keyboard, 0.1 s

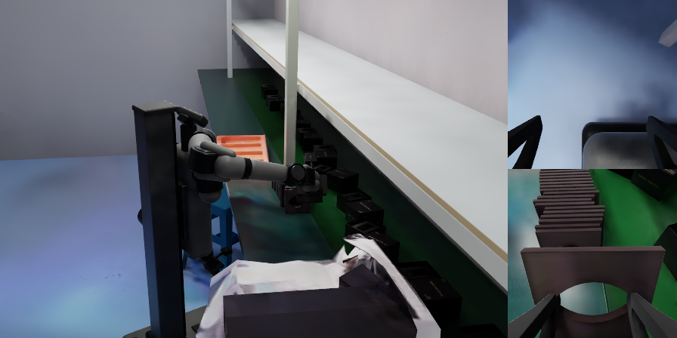R 194 714 1743, 0 56 83, 100 -2 1, 55. L -148 1333 2192, 45 84 30, 55 0 -83, 89. Base. Camera 840, 0 34 94, 100 0 0

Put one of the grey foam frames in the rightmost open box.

R> d11 f1 s12 k2 q2 z8 L> x1
